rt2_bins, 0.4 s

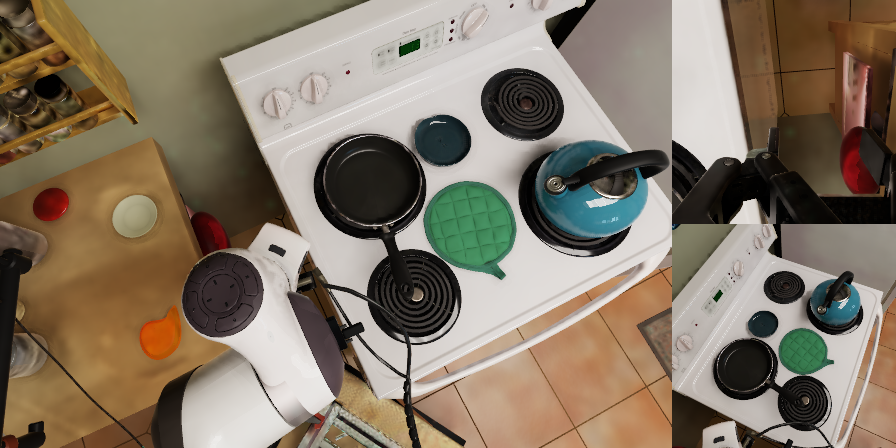R 208 429 133, 5 6 -100, -77 63 0, 60. Camera 217 317 791, 22 14 -97, 52 -85 0

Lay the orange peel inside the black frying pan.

0 90 152 112 131 126 168 81
